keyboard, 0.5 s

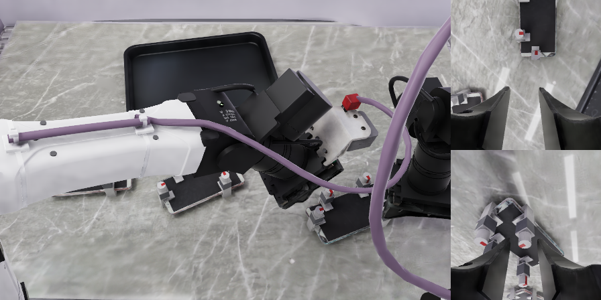R 285 639 328, 16 99 -5, -27 0 -96, 35. L 114 557 320, 61 76 24, 35 2 -94, 36. Camera 711, 0 82 57, 100 0 0

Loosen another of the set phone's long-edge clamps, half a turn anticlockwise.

R> a2 r11 s6 k1 q4 L> a82 f14 w33 i8 e26 j19
